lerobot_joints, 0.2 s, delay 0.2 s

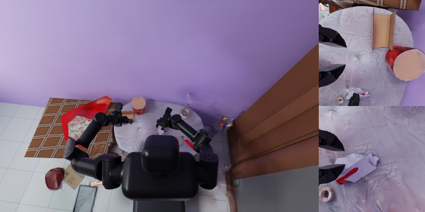R joints -43 -15 61 -65 -129 25 -66, 440 -7 51, 3 21 -98, -40 -90 -20, 29. L joints -30 60 -33 -103 131 57 59, 419 251 205, 24 -24 -94, 1 -97 24, 38. Camera -89 12 1426, 48 -1 -88, 0 -100 1
{"right_j1.pos": -42.7, "right_j2.pos": -14.8, "right_j3.pos": 60.7, "right_j4.pos": -65.1, "right_j5.pos": -129.4, "right_j6.pos": 25.4, "right_j7.pos": -65.6, "right_grip.pos": 31, "left_j1.pos": -29.6, "left_j2.pos": 59.6, "left_j3.pos": -32.8, "left_j4.pos": -103.4, "left_j5.pos": 130.7, "left_j6.pos": 57.1, "left_j7.pos": 59.3, "left_grip.pos": 41}

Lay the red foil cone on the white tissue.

{"right_j1.pos": -43.5, "right_j2.pos": -13.0, "right_j3.pos": 61.7, "right_j4.pos": -61.1, "right_j5.pos": -128.2, "right_j6.pos": 26.1, "right_j7.pos": -63.2, "right_grip.pos": 32, "left_j1.pos": -29.6, "left_j2.pos": 59.6, "left_j3.pos": -32.8, "left_j4.pos": -103.4, "left_j5.pos": 130.7, "left_j6.pos": 57.1, "left_j7.pos": 59.3, "left_grip.pos": 42}
